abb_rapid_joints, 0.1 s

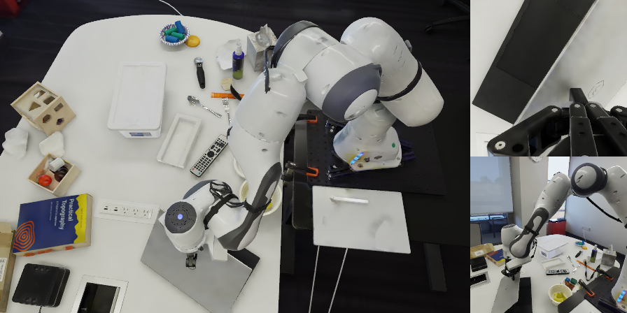R joints 30 42 8 -108 -12 150 41, 493 389 154, 1 -1 -100, -7 100 -1, 0. Camera 357 577 1176, 4 -45 -89, -100 -10 1
MoveAbsJ [30.3,42.1,7.7,-107.6,-12.4,149.7,41.4], vmax, fine, tool0;
g_MoveTo 0.0;

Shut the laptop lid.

MoveAbsJ [29.5,44.3,5.7,-115.3,-13.9,160.2,40.9], vmax, fine, tool0;
g_MoveTo 0.1;
